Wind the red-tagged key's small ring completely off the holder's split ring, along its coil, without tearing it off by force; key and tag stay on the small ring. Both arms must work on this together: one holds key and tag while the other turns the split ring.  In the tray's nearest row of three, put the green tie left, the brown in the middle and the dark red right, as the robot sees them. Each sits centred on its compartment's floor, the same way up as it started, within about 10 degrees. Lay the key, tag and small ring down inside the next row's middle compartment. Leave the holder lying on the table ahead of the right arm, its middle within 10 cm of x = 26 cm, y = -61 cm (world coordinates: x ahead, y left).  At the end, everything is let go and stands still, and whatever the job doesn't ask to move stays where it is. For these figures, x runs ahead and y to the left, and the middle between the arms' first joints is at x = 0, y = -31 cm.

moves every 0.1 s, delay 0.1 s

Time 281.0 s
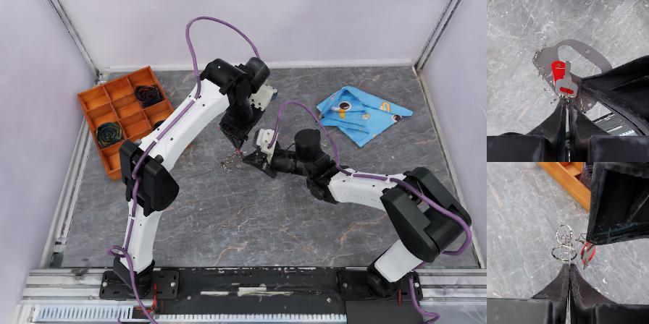C561 R492699369407520530526481595002 L489691375513598515580499440001

R501508496 L496498504
R501508497 L497498504
R501507497 L498497504
R501507497 L499498504
R501507497 L500498503
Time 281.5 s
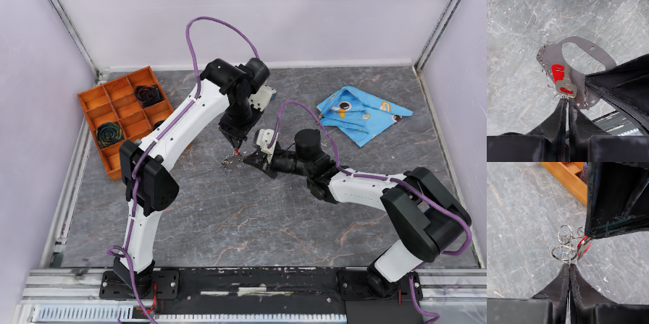C561 R492699369407520530526482595002 L488691375511598515580500440001

R501507497 L501498504
R501507497 L501498503
R501507497 L501498504
R501508497 L501500503
R501508497 L501500503
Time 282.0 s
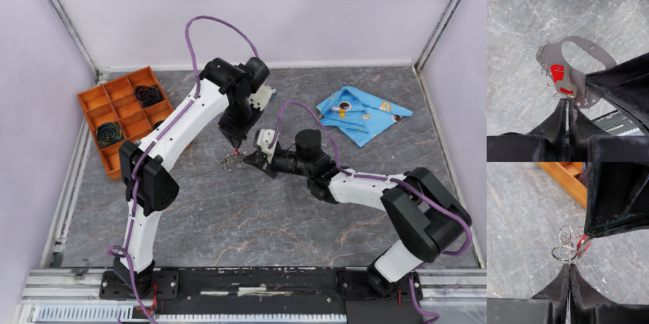C561 R492698369407519530527481595002 L488690375511598515580500440001

R501509497497500498499 L501501503
R502509497497500498499 L501501503
R502509498497500498499 L501501503
R502508498 L501501503
R501507498 L500501503
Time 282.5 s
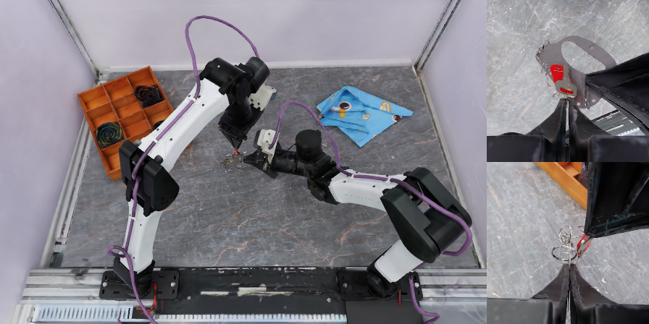C561 R492698369407519530527481594002 L488690375511598515580500440001

R501507498 L500500503
R501506498 L500500503
R501506498 L500500503
R500506498 L500500503
R500505498 L500499503
R501505499 L500499502
R501505499 L500499502
R501505498 L500499502
R500505498 L500499502
R500505498 L500499502
R500505498
R500503498501499498499
R500500499503499498499 L500500500
R500498500506499497499
R501496502507499496499
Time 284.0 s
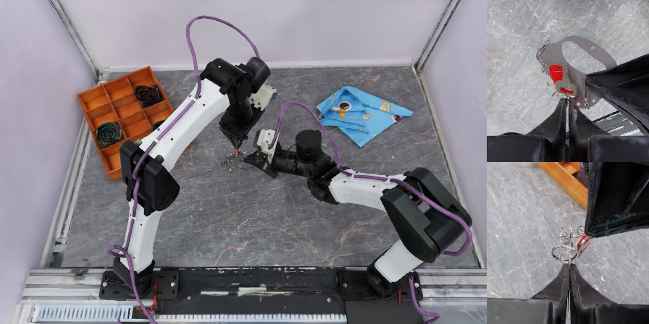C561 R493699369407519532528480594002 L488691375511598516580500440001

R501497501512499496499 L499500498
R500497501516498496499 L498500497
R500498500519498497499 L498501496
R499498500521497497499 L497501496
R497498499522497497499 L496501496
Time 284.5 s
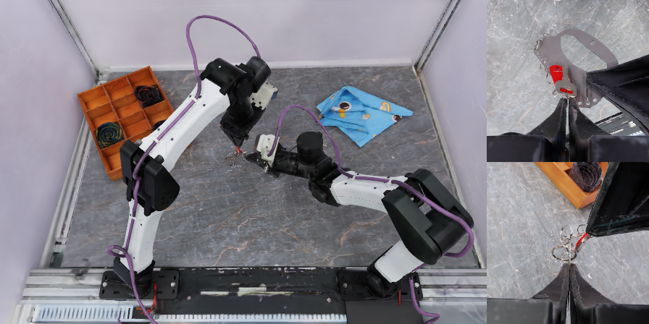C561 R494699370408519534527467591002 L489691376512598517580500441001

R496497500523497497499 L496499496
R496497501524498497499 L496498497
R496495502525498498499 L497498496
R496493502520498499499 L498497497
R495492502514499500499 L498497497
